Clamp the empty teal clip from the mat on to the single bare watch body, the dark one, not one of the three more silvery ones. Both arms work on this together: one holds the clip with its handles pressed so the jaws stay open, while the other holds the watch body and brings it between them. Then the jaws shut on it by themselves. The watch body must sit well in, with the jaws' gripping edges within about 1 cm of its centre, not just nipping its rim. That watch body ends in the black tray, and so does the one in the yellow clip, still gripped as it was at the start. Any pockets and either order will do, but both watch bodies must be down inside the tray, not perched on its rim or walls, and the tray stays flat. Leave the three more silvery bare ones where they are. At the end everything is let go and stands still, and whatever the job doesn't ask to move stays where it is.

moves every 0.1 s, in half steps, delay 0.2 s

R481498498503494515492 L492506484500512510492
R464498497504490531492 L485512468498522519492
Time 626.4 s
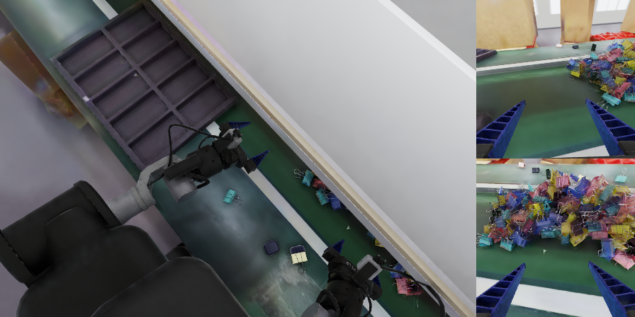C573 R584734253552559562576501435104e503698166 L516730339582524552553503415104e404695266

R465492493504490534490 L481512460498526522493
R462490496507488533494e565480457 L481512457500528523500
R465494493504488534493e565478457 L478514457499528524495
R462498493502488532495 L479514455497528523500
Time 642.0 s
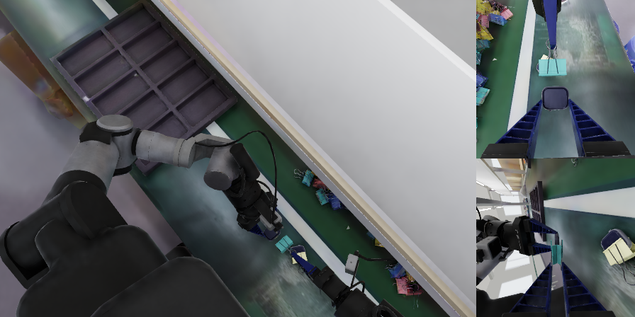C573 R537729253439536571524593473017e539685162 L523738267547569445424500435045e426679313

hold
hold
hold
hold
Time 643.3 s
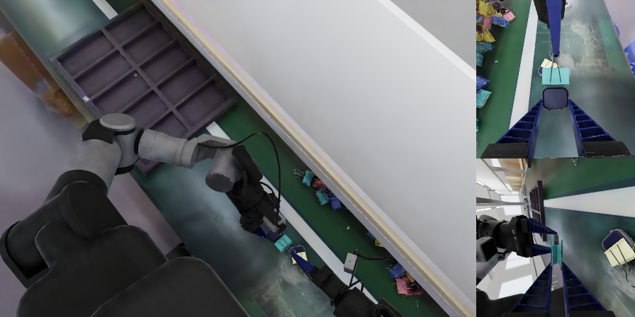C573 R536729253439536570524593473017e539686162 L525736265548569446425499434045e428678314

L508494486
L505498491
L503498492
L507496491
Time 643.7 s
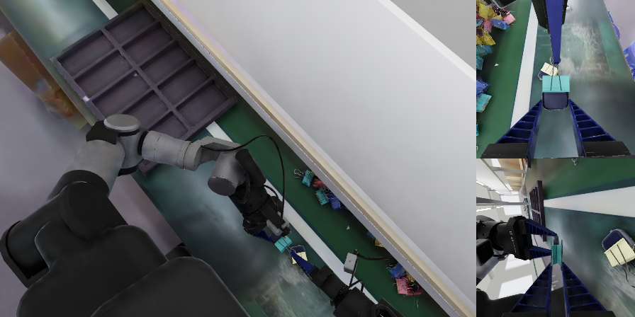C573 R536729253439536570524593473017e539686162 L527735263548569446425499434045e431679313

L507496491
L505498494
hold
hold
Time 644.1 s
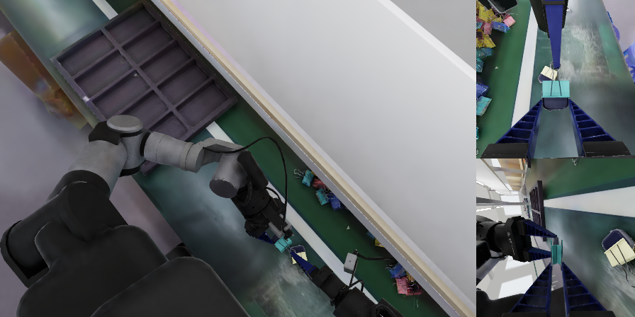C573 R536729253439536570524593473017e539686162 L528734262548569446425499434045e432679313

hold
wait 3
R500500500500500500532
R500500500500500500532
R500500500500500500524
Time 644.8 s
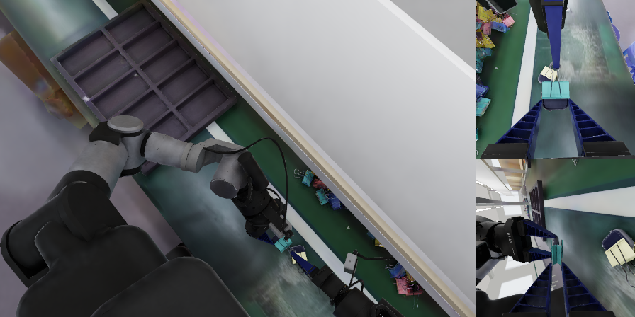C573 R536729253439536570524593473021e539686162 L528734261547569446425499434045e432679313

R500500500500500500506
hold
hold
hold
